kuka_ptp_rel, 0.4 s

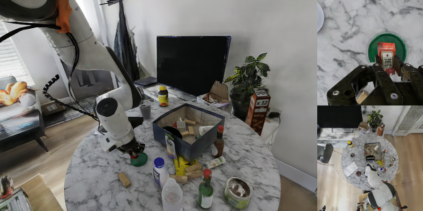R joints -2 30 12 -131 125 180 34, 461 41 54, 28 15 -95, 48 -88 0, 29. Camera 158 -406 587, 66 58 -47, 62 -78 -8

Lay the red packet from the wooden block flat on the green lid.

PTP_REL {A1 -0.72, A2 0.18, A3 0.85, A4 0.19, A5 -1.10, A6 0.49, A7 0.88}
GRIP(0.0)
